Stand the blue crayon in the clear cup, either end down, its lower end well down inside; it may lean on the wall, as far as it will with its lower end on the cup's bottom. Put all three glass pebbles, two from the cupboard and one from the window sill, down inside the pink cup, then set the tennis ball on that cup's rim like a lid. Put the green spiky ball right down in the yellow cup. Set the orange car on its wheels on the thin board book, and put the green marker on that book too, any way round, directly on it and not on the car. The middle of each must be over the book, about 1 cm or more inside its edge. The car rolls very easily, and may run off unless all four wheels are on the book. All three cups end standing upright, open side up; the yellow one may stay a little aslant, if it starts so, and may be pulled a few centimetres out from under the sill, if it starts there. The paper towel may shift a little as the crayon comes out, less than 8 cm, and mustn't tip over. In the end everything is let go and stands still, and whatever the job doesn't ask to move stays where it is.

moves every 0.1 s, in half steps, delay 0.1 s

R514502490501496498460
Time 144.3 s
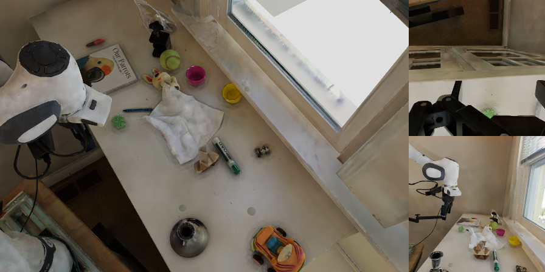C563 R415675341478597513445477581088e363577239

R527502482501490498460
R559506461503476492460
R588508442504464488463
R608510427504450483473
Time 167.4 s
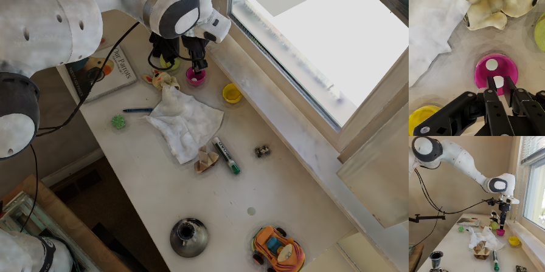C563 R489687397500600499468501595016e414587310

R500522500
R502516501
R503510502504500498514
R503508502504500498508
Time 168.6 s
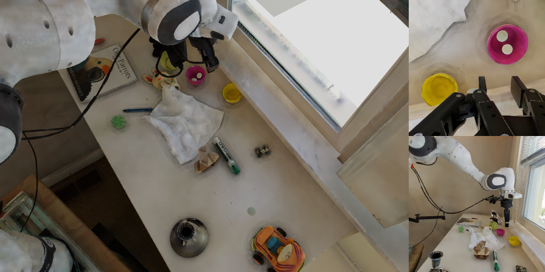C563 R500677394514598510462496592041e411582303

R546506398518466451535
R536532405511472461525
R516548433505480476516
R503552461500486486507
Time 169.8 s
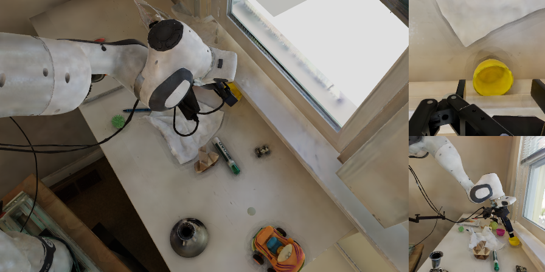C563 R510684377537589525446499584080e408576293

hold
hold
hold
hold
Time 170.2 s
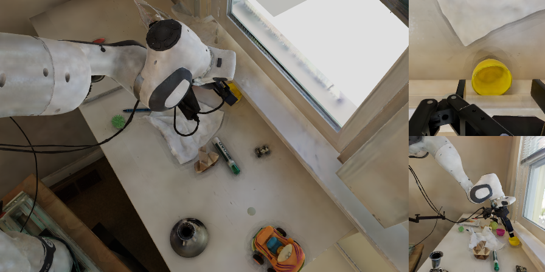C563 R510684377538589525445500583080e408576293

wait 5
R506506502
R517516504
R525536510
R534556517
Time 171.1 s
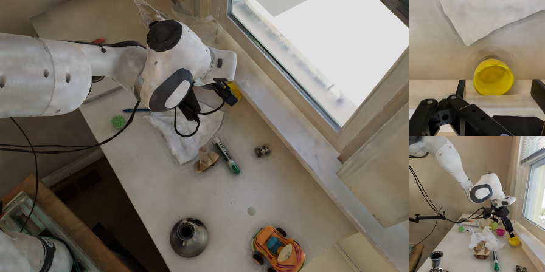C563 R511684377538589525445500583080e408577293

R535560523
R536556525
R530538526
R525522523
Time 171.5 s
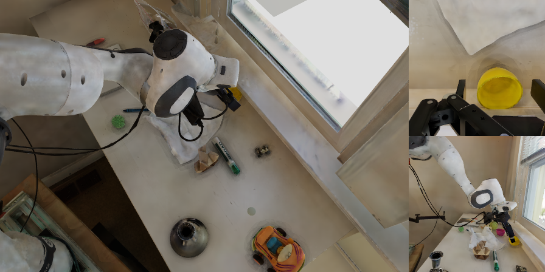C563 R513691377538589524445501584080e411579296

R521512519
R517506517
R516508516502500501460
R516510516502500501460
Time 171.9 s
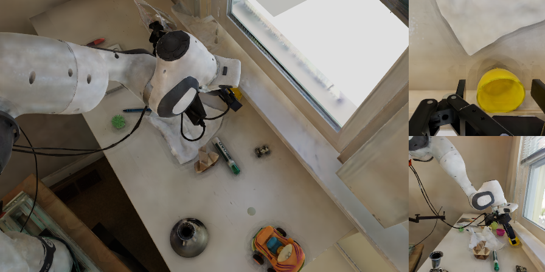C563 R514692378538589524445501584078e413580298

R514510512500500503461
R510510510499500502471
R508508506499500502479
R507506507499500502480
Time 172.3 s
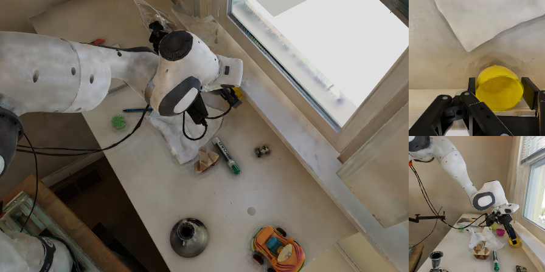C563 R515693379538589525445500584058e413580299

R497506505499500502480
R485506504
R464506502
R446506501
R435506498
R433506491
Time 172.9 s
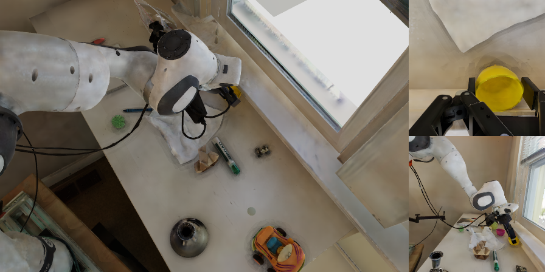C563 R513693380538589526444500583058e413580299

R446506483
R459506478
R471506479
R476506478
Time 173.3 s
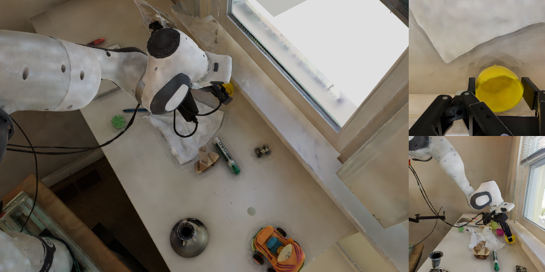C563 R508693381537589526443500582058e410579298

R478506479
R481506482
R483506486
R490506490
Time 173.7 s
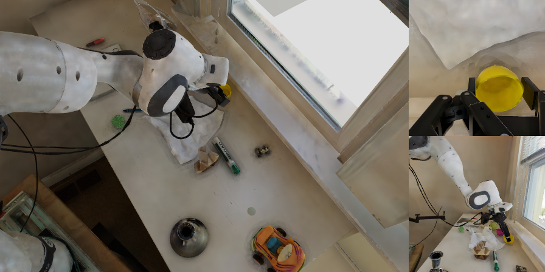C563 R506693380538589525444500583058e409578297

R496506495
R498506499
R500506500
R502506501
